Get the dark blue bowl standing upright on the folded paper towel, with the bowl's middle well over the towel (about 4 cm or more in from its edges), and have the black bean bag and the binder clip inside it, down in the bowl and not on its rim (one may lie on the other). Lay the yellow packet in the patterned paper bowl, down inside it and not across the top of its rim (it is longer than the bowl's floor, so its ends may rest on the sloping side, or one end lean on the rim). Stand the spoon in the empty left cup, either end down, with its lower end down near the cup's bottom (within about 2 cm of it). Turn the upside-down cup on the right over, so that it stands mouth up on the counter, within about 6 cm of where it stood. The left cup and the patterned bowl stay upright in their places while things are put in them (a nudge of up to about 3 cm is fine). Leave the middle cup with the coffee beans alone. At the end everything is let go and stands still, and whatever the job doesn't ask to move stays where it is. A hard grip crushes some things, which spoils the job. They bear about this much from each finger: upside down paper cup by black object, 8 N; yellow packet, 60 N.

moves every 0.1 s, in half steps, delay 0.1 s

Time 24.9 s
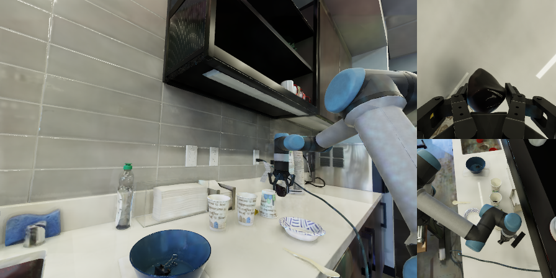C496 R599549472500600498598499481049

R392408376504474500490
R373440350502474500490
R358464332502474500490
R351478319502474500490
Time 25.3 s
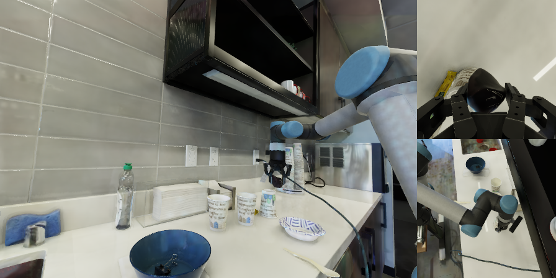C496 R586540457500600499600499492049

R346486315502474502490
R344490312502474502490
R344492312502474502490
R342492310502474502490
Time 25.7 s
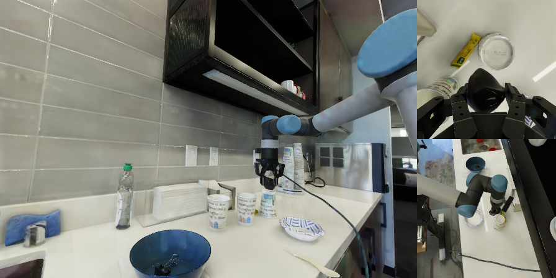C496 R567539435500600499600500503049

R342492310502476500490
R342492310502476500490
R342492310502476500490
R342492310502474502490
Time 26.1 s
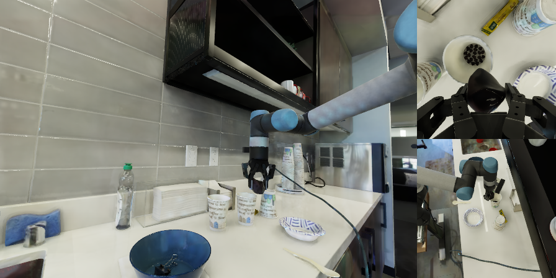C496 R548539413501600499599499513049

R344494310502474502490
R344494310502474502490
R344494310502474502490
R342494310502476502490
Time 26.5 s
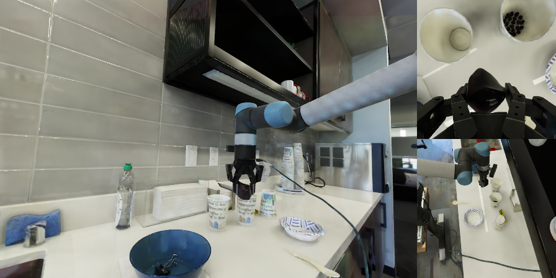C496 R529539390501600499597499524049

R342494310502476502490
R340494310502476502490
R342498314502474502490
R344504316502474502490
